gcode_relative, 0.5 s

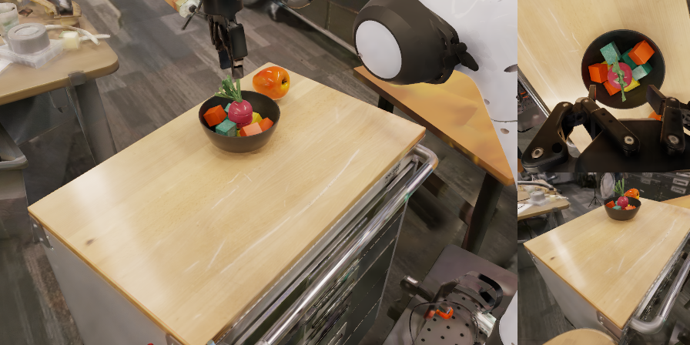R 667 -115 161, -21 10 -97, 86 -45 -23, 71. Camera 56 544 686, 48 -58 -66, -77 -64 0

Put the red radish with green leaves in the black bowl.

G91 G1 X-37.2 Y9.2 Z30.4 A0.1 B0.1 C-0.1 S87.6
